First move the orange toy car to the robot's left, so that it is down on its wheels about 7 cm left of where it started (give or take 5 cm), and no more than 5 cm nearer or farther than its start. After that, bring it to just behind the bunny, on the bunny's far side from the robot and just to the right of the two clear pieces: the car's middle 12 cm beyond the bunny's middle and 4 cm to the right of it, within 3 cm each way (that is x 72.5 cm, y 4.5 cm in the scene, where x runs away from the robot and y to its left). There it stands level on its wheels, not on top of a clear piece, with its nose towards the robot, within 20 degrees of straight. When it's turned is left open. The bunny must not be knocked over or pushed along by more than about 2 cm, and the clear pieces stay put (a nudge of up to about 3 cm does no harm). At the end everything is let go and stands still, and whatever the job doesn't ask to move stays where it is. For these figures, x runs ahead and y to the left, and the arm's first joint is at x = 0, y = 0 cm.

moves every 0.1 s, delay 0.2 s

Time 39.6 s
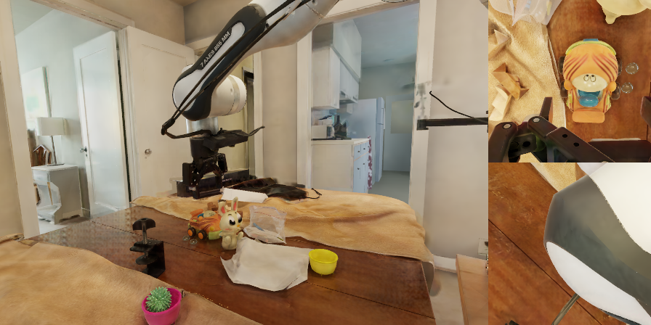C507 R473544423503599513440512421089e559438344

R498501502
R498501502
R498501502
R498501502
R498501502
R498501502
R498501502
R498501502
R498501502
R498501502
R498501502
R498501502
R498501502
R499501502
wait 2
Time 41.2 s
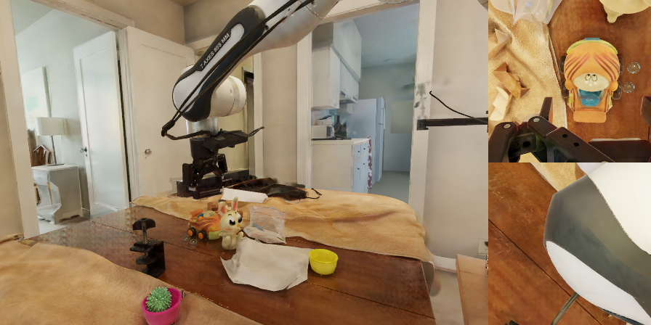C507 R473545423503599513440513421089e558439344

done
